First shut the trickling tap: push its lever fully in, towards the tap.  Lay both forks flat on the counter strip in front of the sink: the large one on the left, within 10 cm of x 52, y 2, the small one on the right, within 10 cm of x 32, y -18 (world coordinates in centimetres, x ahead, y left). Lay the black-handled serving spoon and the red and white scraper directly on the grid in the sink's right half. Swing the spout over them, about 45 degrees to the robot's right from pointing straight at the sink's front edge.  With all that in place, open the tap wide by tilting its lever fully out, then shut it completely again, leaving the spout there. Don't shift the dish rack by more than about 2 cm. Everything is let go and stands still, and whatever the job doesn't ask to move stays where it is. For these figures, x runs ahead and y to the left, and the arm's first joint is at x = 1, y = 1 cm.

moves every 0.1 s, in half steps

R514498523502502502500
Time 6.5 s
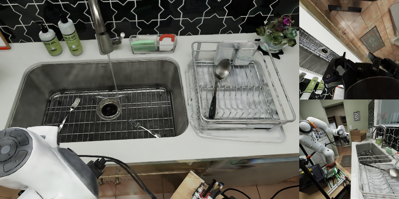C558 R435654280481598509437495422088e544563209

R527498547501504506500
R555496592503506510500
R578494626505508515500
R593494650506510517493
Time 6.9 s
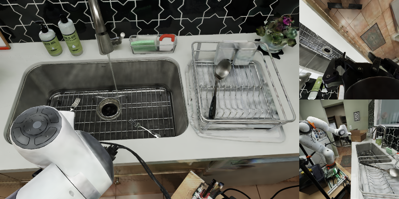C558 R442653293476597509434491425087e545563210

R599494657508510517493
R599496657510510517489
R597496657510510517495
R595496658508510517491
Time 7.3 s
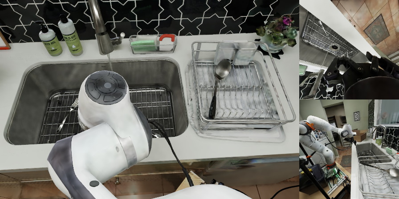C558 R457653315468593515430487429075e545562213

R590494662506510517495
R588492666506510517491
R585490669506510517495
R577490671506508517491
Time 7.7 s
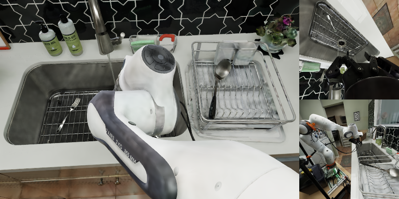C558 R472651338460589519427482434065e543561221

R569490674506508517495
R554490678509508515490
R546490682509508513495
R532490684507508511491
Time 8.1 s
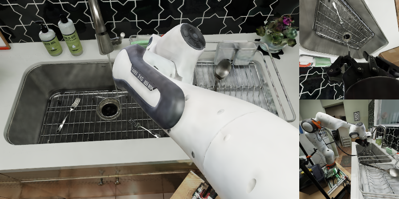C558 R482650362451584525426475438055e535560234

R523490685505506509495
R509490692505506507493
R500490697506504505500
R486492700506504503500
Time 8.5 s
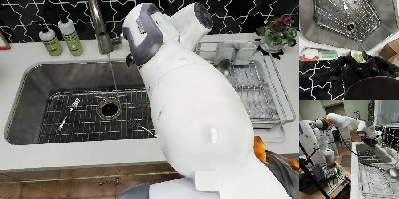C558 R484646386446578530424470442048e516564252

R479498703504502502500
R472500698504502504500
R464502693504502504500
R468504660502500504500
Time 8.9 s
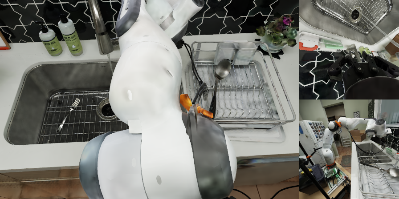C558 R481645412445576534423470444048e503577271

R471502630500500504500
R479498584
R487494551
R491490525
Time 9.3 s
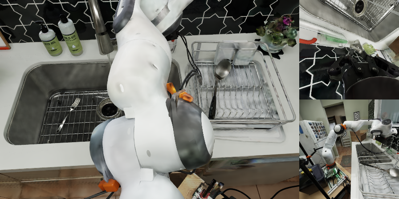C558 R479647424445576535423470444048e501587283

R493486513
R495488508
R498492502
hold
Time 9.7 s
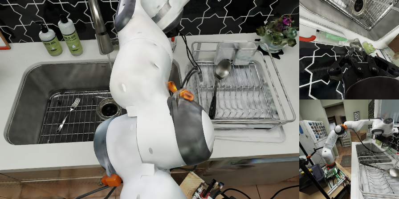C558 R478645426443575534424468444048e502589284

hold
R498502498
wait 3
R484514494
R469528493
R455534489
R449536489
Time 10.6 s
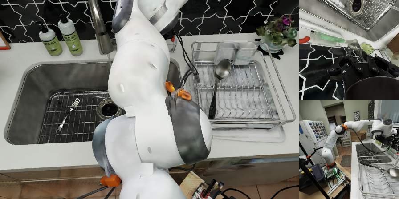C558 R473648425442575532425467443048e501589284

R453526487
R459514484504506498500
R466504482504506498500
R470496479
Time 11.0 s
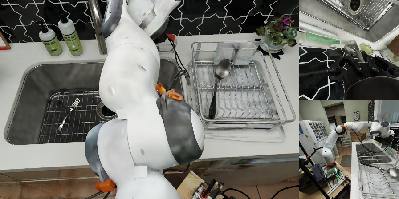C558 R466651424443575533425467443048e498589283

R480492480
R490492481
R496492481
R496492481
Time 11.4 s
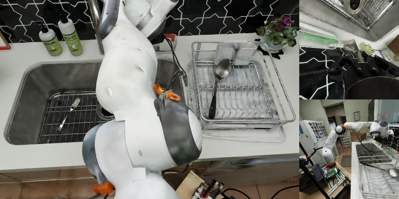C558 R465651424443575533424468443049e497589283

R496492481
R496492481
R496494481
R496494481
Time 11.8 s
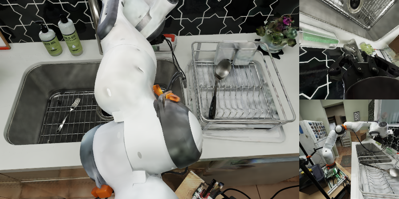C558 R465650423444575535423468444049e497588282

R496496483
R495498487
R493498491
R492498495
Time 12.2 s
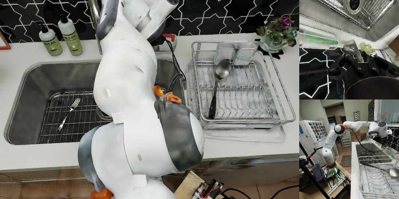C558 R466650422444575536423468445049e497586280

R492498497
R492498497
R492498497
R490498497
R492498497
R492498497
R490498497
R490498497
R512488497
R534476497
R554474479
R572480463
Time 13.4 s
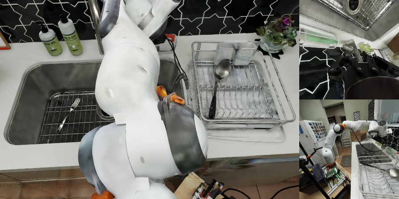C558 R467647420443574535424468444049e498583278

R586500422
R592518387
R589528358
R586530344
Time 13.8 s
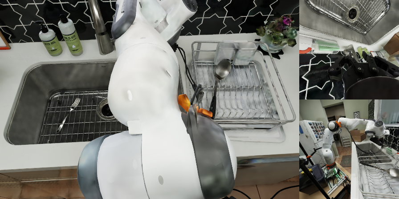C558 R476647408443575533424467444049e503575269

R566530340500508496500
R552528340499514494500
R519528347497522490500
R494526357495530487500
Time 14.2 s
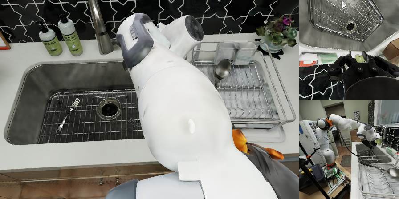C558 R480655380448579532421469448049e517563249

R461524369493538485500
R445518388494544483500
R463506432499538488500
R462510454499540488500
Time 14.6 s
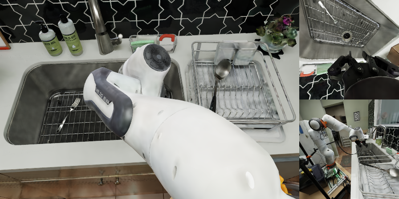C558 R467660359459585533412474460049e527559237

R497506492501534492500
R488518497497540488500
R501514514499534492500
R478530518497540488500
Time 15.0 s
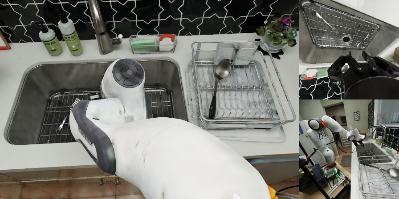C558 R460663350468588535407478470049e526559234

R457546524495544485500
R437568544494546483500
R423588565492546483500
R415604604491546485500
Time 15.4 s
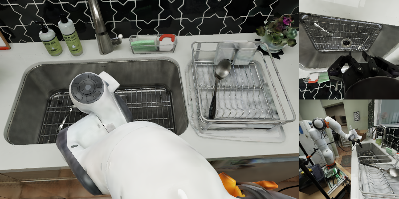C558 R449669345479591536403484482049e520559235

R412614634489544485500
R410624654489542485494
R405630661490540483494
R404630659492538483493
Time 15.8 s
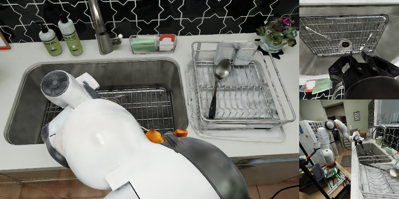C558 R432685356491594533400490499042e501568253

R402628655494538483500
R424610639495534485495
R443592625497528488500
R475566604499522492500
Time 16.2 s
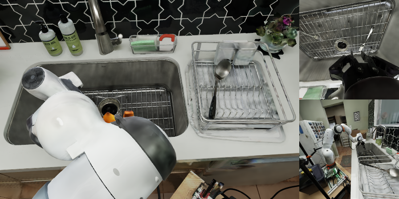C558 R418697366499595530400497509037e486580265

R498544584501520494500
R513530568500518496500
R520522558500516498500
R525522553500514498500
